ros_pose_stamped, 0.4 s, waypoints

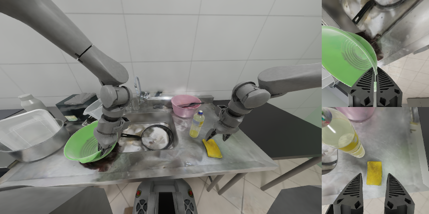R 241 -303 251, 17 -6 -98, -3 -100 5, 94. L 136 322 283, -10 44 -89, -61 -74 -30, 5. Base. Camera -110 25 718, 84 0 -55, 0 -100 -1
right_pose: {position: {x: 0.2409, y: -0.3026, z: 0.2505}, orientation: {x: 0.996, y: -0.011, z: 0.085, w: 0.027}}
right_gripper: {position: 0.0945}
left_pose: {position: {x: 0.1357, y: 0.3218, z: 0.2832}, orientation: {x: -0.924, y: 0.302, z: 0.120, w: 0.201}}
left_gripper: {position: 0.0046}
base: {forward: 0.0000, left: 0.0000, turn_left: 0.000}

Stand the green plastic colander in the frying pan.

right_pose: {position: {x: 0.2410, y: -0.3027, z: 0.2506}, orientation: {x: 0.996, y: -0.011, z: 0.085, w: 0.027}}
right_gripper: {position: 0.0950}
left_pose: {position: {x: 0.1721, y: 0.2847, z: 0.2829}, orientation: {x: -0.871, y: 0.430, z: 0.096, w: 0.216}}
left_gripper: {position: 0.0000}
